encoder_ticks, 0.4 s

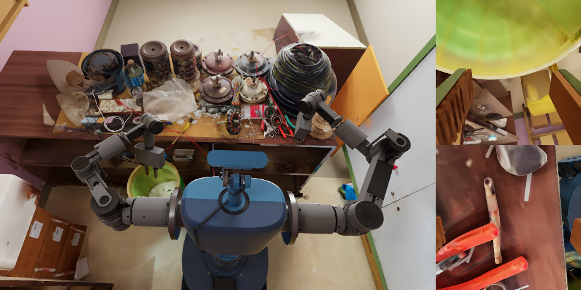R joints 14 62 -68 -86 -91 -37, 471 -325 44, 0 4 -100, -97 24 1, 68. L joints -4 45 -90 -106 108 -28, 255 379 -22, -51 5 -86, -31 -94 13, 40. Camera -191 41 1131, 47 2 -88, 4 -100 0
2210,2751,1278,1065,1016,1632,68,2000,2564,1020,847,3280,1729,40

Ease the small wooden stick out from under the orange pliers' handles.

2206,2753,1284,1058,1017,1634,29,2000,2564,1020,847,3280,1729,40
